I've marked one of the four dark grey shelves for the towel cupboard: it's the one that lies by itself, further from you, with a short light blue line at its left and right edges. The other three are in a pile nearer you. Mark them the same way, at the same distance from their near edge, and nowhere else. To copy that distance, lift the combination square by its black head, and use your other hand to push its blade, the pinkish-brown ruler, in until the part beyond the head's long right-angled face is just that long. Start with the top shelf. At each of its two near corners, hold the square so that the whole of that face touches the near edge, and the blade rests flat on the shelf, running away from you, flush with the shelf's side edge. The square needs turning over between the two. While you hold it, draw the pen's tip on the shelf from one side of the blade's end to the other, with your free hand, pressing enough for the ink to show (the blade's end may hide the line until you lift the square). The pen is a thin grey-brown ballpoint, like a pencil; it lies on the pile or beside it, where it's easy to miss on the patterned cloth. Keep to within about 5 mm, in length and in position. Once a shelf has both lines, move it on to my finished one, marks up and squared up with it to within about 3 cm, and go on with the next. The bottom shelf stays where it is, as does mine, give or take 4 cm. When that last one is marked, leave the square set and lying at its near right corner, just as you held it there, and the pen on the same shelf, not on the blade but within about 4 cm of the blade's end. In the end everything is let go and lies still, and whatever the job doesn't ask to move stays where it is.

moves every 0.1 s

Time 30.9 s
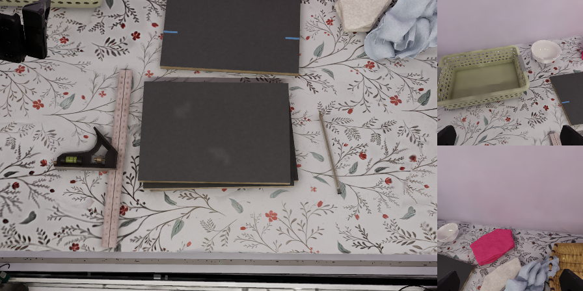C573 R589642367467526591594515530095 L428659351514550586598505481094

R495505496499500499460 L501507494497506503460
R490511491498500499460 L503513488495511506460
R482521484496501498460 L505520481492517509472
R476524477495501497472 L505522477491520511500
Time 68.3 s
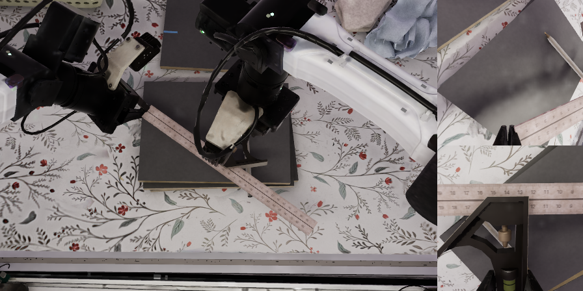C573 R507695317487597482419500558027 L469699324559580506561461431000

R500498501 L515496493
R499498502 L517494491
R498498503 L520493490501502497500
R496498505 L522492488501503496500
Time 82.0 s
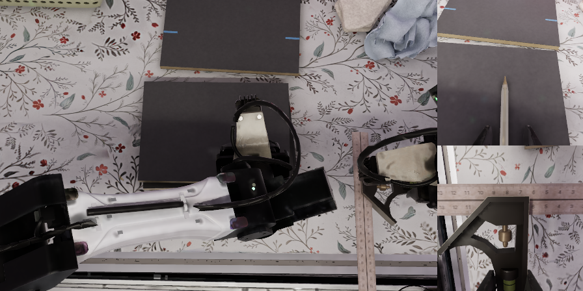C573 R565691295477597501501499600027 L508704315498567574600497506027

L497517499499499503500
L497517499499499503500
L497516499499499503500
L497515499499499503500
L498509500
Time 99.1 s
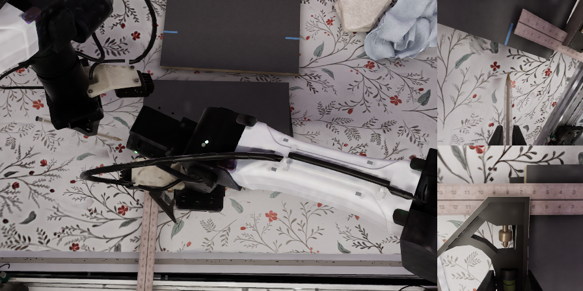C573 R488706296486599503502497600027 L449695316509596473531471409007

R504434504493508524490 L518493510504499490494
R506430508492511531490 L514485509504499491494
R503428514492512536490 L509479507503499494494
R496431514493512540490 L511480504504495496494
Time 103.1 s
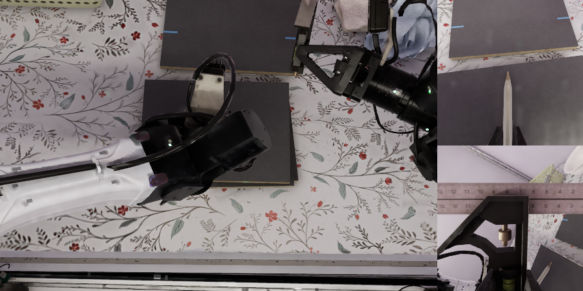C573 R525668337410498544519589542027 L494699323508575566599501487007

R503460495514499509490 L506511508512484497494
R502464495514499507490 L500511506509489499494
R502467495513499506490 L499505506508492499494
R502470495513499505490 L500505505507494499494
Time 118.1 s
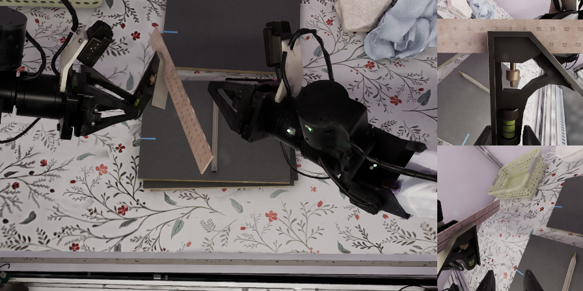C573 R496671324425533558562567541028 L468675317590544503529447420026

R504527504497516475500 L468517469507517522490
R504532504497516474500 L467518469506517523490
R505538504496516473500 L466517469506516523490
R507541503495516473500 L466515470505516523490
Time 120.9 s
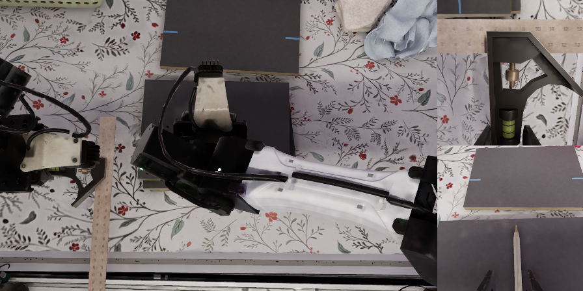C573 R493700325498567574600504499028 L435693300522597506499506400026

R509512498500502495500 L494503484493500502490
R505505499500501497500 L497501488494500501490
R503500499 L499501493496500500490
R502499500 L501500496
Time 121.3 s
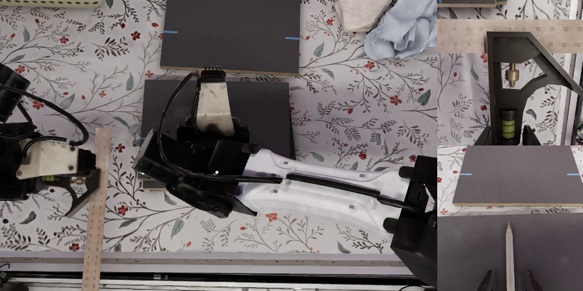C573 R495702324501567574600501498028 L433693297519598501499501400026

L502500499
L502500500
L502500501
hold
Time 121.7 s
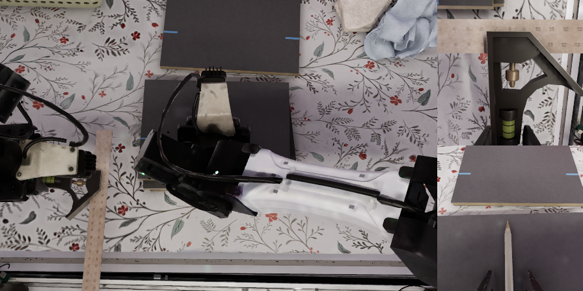C573 R495702324502567574600500498028 L433693297520598500499500400026

hold
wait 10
R500504501500500500495
R500508502500500500495
R500511503
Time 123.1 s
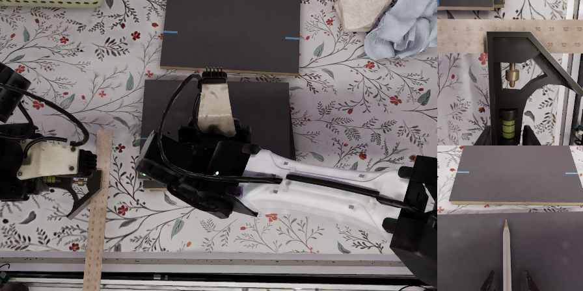C573 R496703324502567574600499498024 L434694297520598500499500400026

R498512504
R497510503
R497512502
R497516502
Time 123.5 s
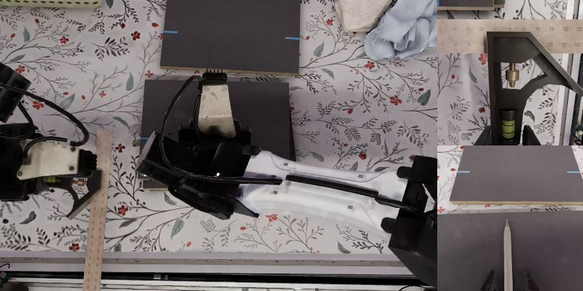C573 R495704324501567574600501498024 L434694297520598500499500400026

R498518502
R498519502
R498517502
R498514502
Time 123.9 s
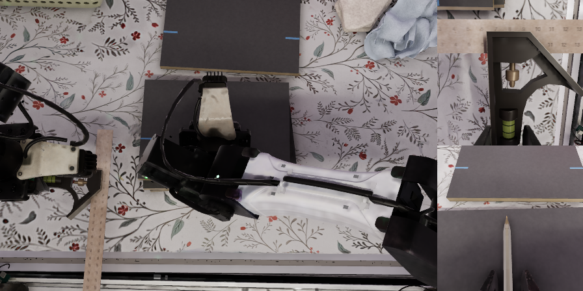C573 R495706324501567575600500498024 L434694297520598500499500400026

R498511502
R498510502
R499510502
R499510501
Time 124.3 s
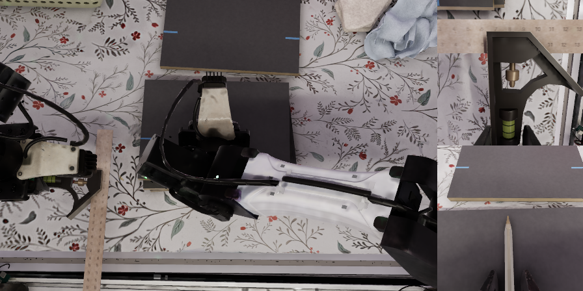C573 R495707324501567575600501498024 L434694297520598500499500400026

R499509501
R500507501
R500503501
R500502500
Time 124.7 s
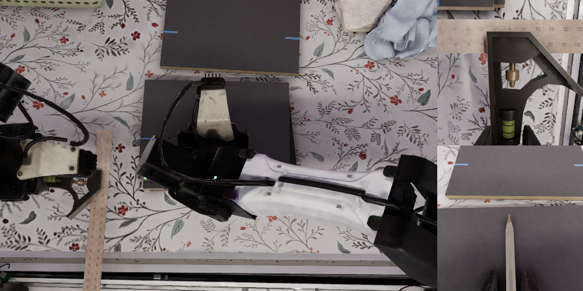C573 R495708325501566575600500499024 L434694297520598500499500400026

R501502500
R501502500
R501502500
R501502500
R501502500
R501502499
R501502499
hold
R500502499
R500502499
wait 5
R501502500499499500476
R501502500499499500476
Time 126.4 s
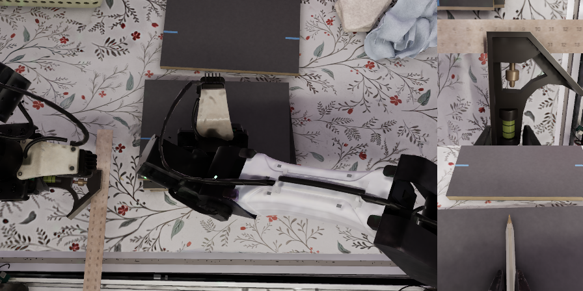C573 R494708325500566575600501499009 L434694297520598500499500400026

R501502499499499499489
R501502499499500499494
R502502499499500499494
R501502499499500500494
R501490499 L509500500
R501479499 L518500499
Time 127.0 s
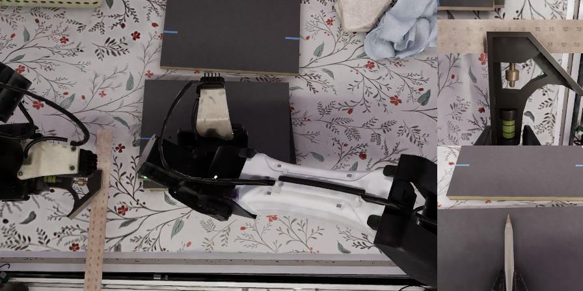C573 R494708325500566575600501499007 L434694297520598499499500400026

R504468499498498499494 L532500498501500499490
R505457499497496500494 L541500499502500498490
R503456500498496501494 L533500501502499498490
R505455500496491503494 L534499503503498498490
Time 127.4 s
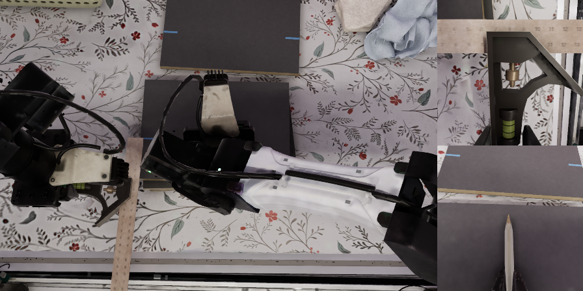C573 R498707324504571570600493502007 L445694295521598498495499400026

R505455501496487505494 L536499504503497498490
R503455501497486506494 L535498504503497498490
R502456501496484507494 L541499503504498497490
R499459502496483508494 L542499504504497497490
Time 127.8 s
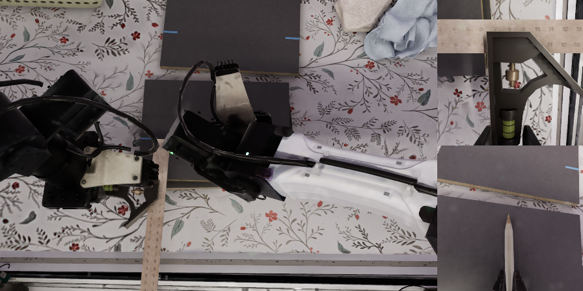C573 R504704324498579562599491514007 L456694294523597498496499400026

R498465500496484507494 L538498505504498497490
R500465501496483507494 L542498505505498497490
R499464501496481507494 L543497505505498497490
R499465500497483507494 L539497505505498497490
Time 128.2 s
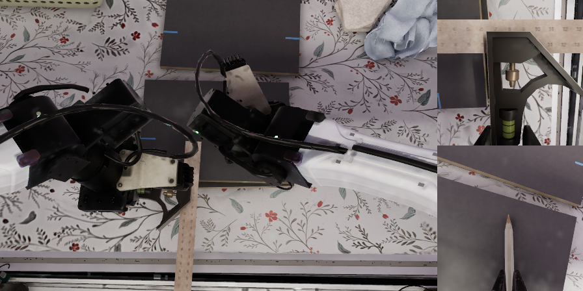C573 R508703323491585551595492529007 L468695293524597498495499400026

R500463500497482507494 L542497504505498496490
R501464499496481507494 L543497505505498496490
R501467498496483506494 L539496506505498497490
R504467498495482505494 L543496505505498496490
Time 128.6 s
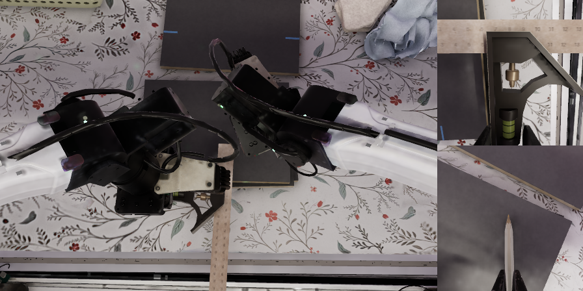C573 R512701323485590540590496543007 L480695293525597498495499400026

R504468497495481505494 L544496505506498496490
R502467497496482505494 L539496505506498496490
R504464498496480506494 L543496504506499496490
R505463498495478506494 L544495504505499496490
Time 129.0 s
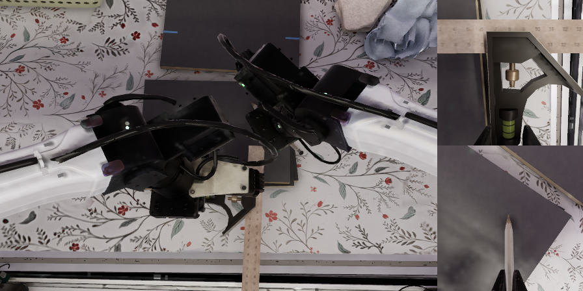C573 R517701322482595526583500556007 L491696292526596499494501400026

R507461499493476506494 L543496505505499496490
R507458500493474506494 L538499504505499497490
R508458499492473506494 L524505504504498500490
R508463496492472505494 L517509505503498501490
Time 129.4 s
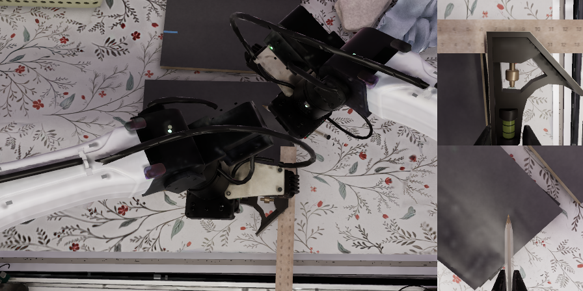C573 R524696322478597509570509571007 L502698292527596500494501400026

R510469493490472504494 L508513508503497503490
R512475492489472502494 L502516510502497504490
R514480491488472501494 L500514510502497504490
R515481491487472501494 L499511510502498503490
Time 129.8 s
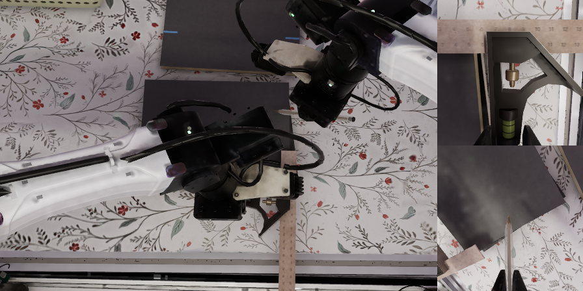C573 R529693322480597490552519583007 L503704292522597498495499400026

R511487490490475501494 L500507510503498502490
R506492489492479502494 L500504509503498501490
R501494489495484503494 L500501510504498500490
R496493493499489504494 L500500510504498500490
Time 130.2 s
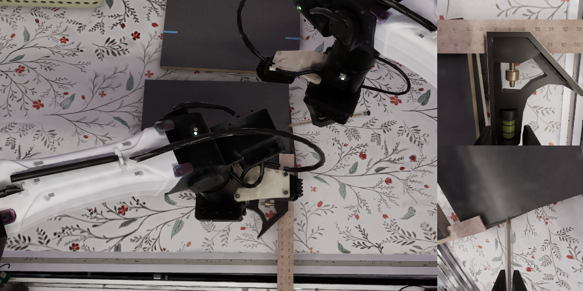C573 R534695320485596476538528588007 L502706292520598497496498400026

R491492497502493505494 L500500510504498500490
R488492500504496505494 L500500510504498500490
R488495500504497505494 L500501511504498500490
R488497500503498505494 L500501511504498500490
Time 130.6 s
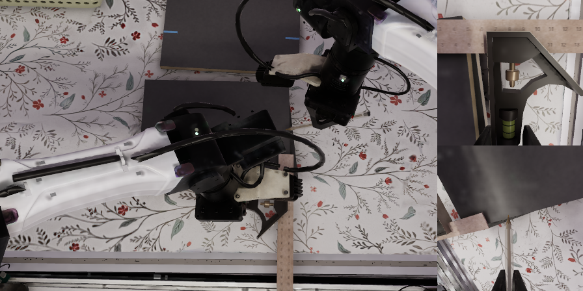C573 R534696319485596475535529589007 L502707292520598497496498400026

R487499499503498504494 L500501511504498500490
R487497499503498504494 L500500511504498500490
R488496499504498504494 L500499511504498500490
R488495499503498504494 L500498511504498499490
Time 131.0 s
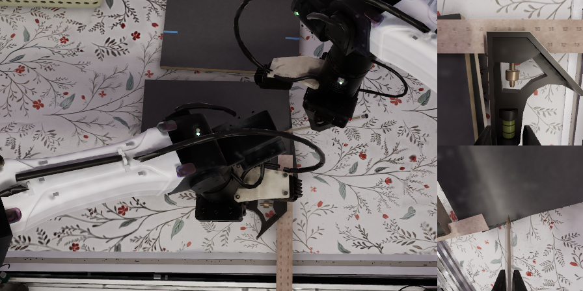C573 R533697319485595474535529589007 L502708292519598497496498400026

R489493500503498504494 L500498511504498499490
R489491501504499504494 L500498511504498499490
R489491501504499504494 L500498510504499499490
R490491501503499504494 L501498507503499499490
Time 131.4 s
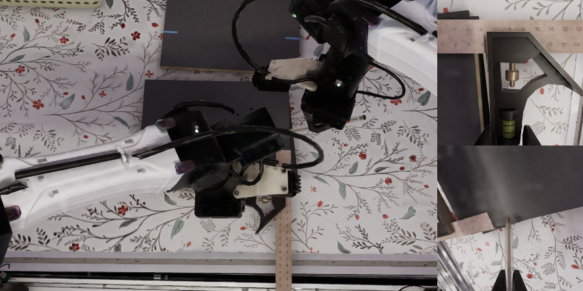C573 R532698319484595475533529590007 L502708294519598499497500400026

R492491501503499504494 L502498504
R496491502502500503494 L502498501
R498492503502500502494 L501498500
R499492502 L501498499
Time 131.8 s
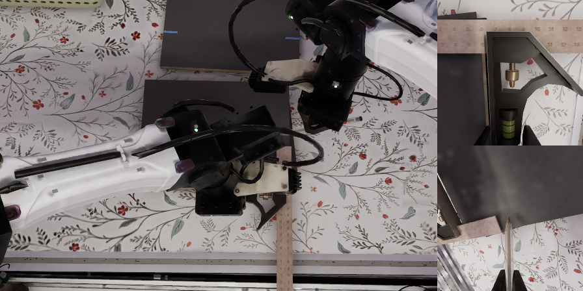C573 R531697318483595474533530590007 L502708295519598501498501400026

R499492502 L501498499
R499492503
R499493503
R499495502
hold
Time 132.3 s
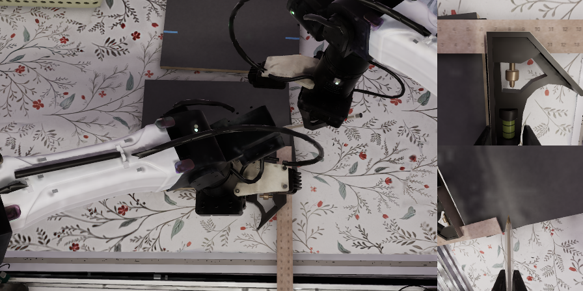C573 R531695319482595477532528590007 L502708295519598501498501400026

hold
R501502500
R501502500
hold
R501502500
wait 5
R500502499 L499500501
R500503498 L499500503
R500504496 L498501503
R500505495 L498501504
R500506494 L497502505
R500507492 L497502506499499501490
R500507491 L497503506
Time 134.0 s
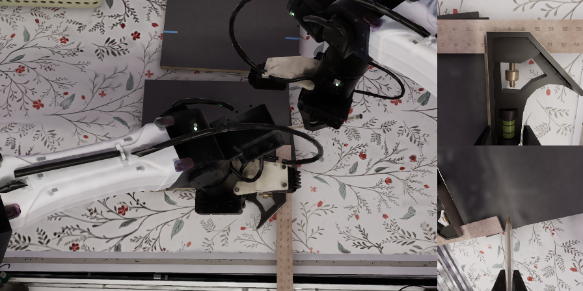C573 R531696319482595476532529590007 L502707296519598501498501400026

R499507491 L496504506
R499506491 L495506505
R499505491 L494507505
R499503493 L495507504
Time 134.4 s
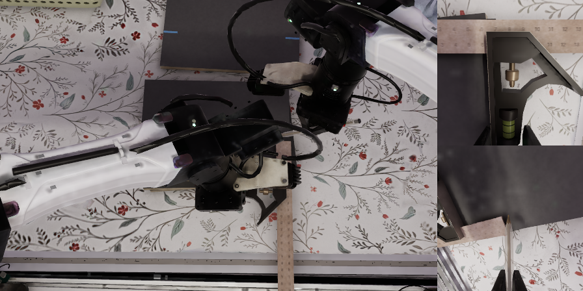C573 R531698317483595476531529590007 L502707297520598501499501400026

R499501494 L495507503
R500500495 L495507503
R500500495 L495507503
R500499494 L495507503
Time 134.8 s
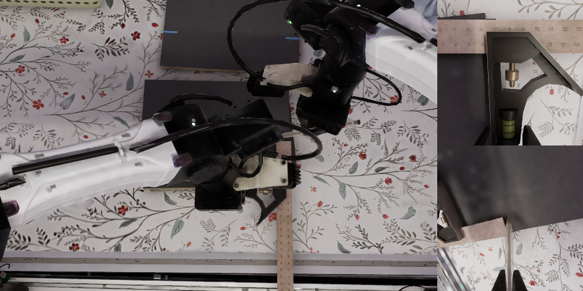C573 R530698317482595476531529591007 L502707297520598501498501400026

R500499495 L495507503
R500500497 L496507502
L496507502
L496507501
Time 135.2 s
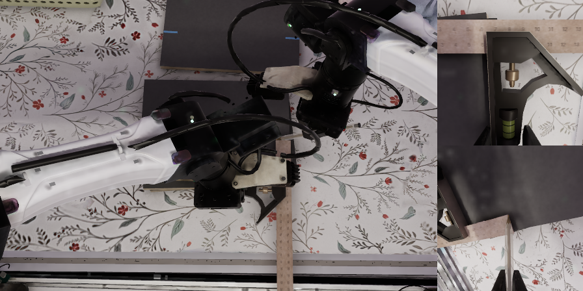C573 R530698316482595476532529590007 L502707297521598500498500400026

L496506501
L497505501
L497504501
L498503500
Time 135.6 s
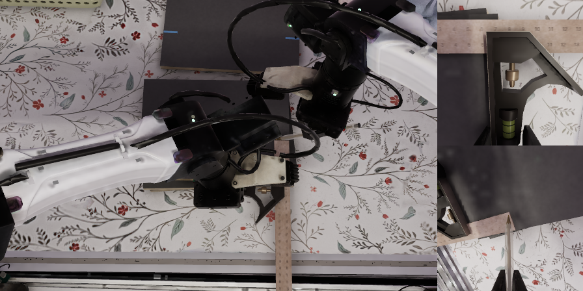C573 R530698316482595476532528590007 L501708298520598499499500400026

L498502500
L498502500
L498502500
L498502500
L498502500
L498502499
L499502499
L499502499
L499502499
L499502499
R500502500 L499502499
R499504501 L499501499
R499506502
R498507503
R499507502
R499506501
R500506501
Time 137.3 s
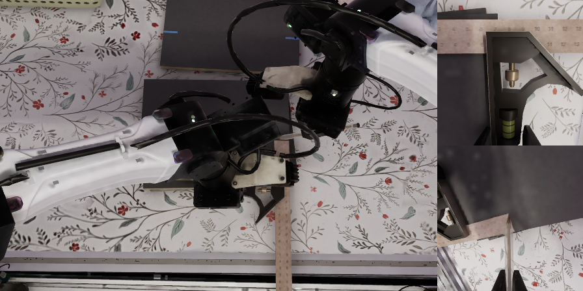C573 R530698316482596477532528591007 L501708298520598499498500400026

R500506501
R500506501
R500505501
R500505500
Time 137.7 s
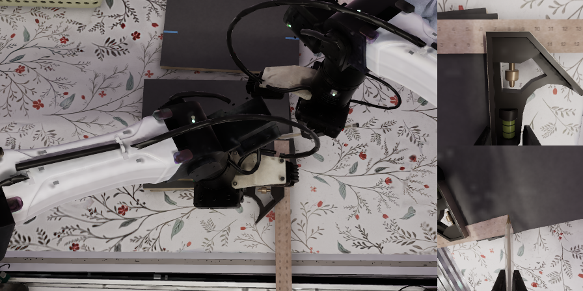C573 R530699316482596477532528591007 L501708298520598500498500400026

R500505500
R500503500
hold
hold
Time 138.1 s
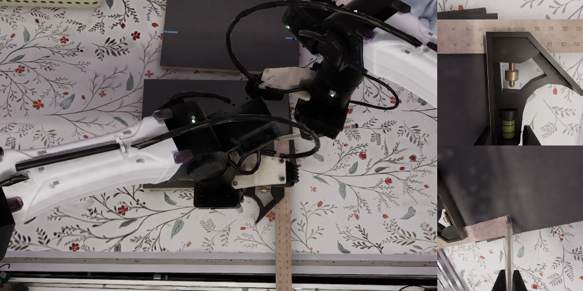C573 R530700316482595476532529590007 L501708298520598500498500400026

hold
R503500501
R507500501500501500494
R509500500
R510500499
R512500499
R513499499503499498494
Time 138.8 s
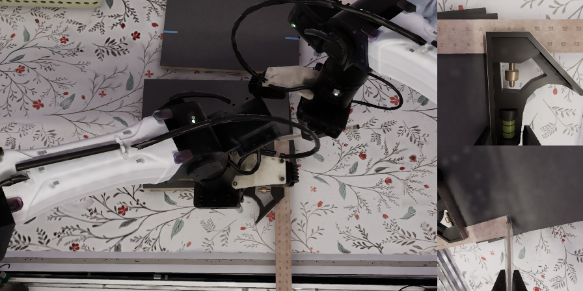C573 R530700316479594474533532589007 L501708298520598500498500400026

R514499500503499497494
R516498500503499496494
R518498500502499496494
R519498499502499495494
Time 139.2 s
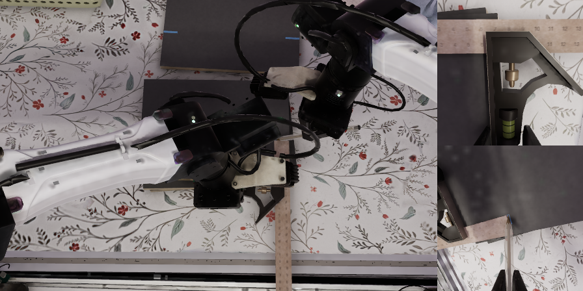C573 R531700316477594475532532589007 L501708298520598500498500400026

R519498499502499495494
R518498499502499494494
R517498499502499494494
R516498499502499494494
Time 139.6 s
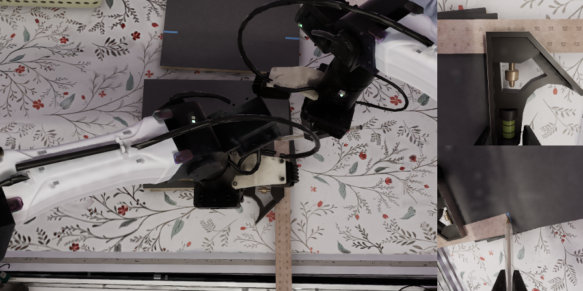C573 R531700316476594475531532590007 L501708298520598500498500400026

R516498499502500494494
R516498499502500494494
R515498499502500494494
R512498500502499494494
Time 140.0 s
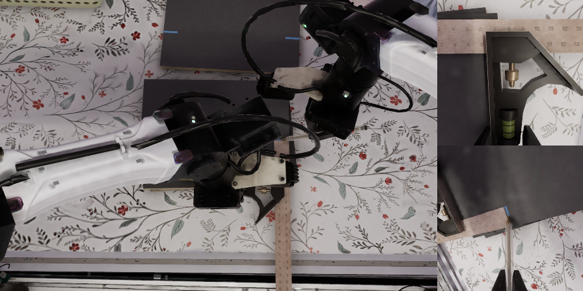C573 R533700316478595476532530590007 L501708298520598500498500400026

R509499500501499495494
R505499500
R502500500
hold
